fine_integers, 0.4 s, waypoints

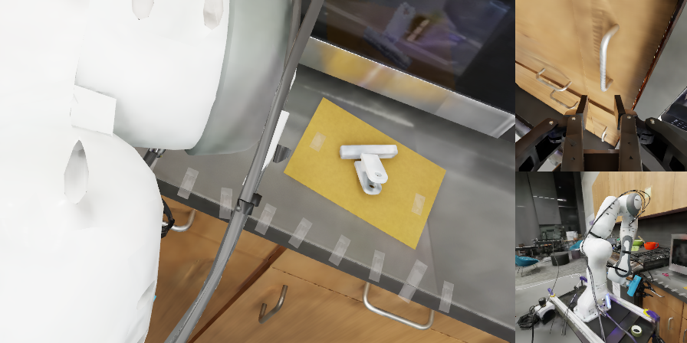R 326 -196 80, 50 -74 -45, 46 -22 86, 35. Camera 3 2 1008, 39 -33 -86, -13 -95 30
32620,-19648,7951,18635,8473,2065,3497

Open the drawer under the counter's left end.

33272,-19968,7062,18402,8280,2452,3579
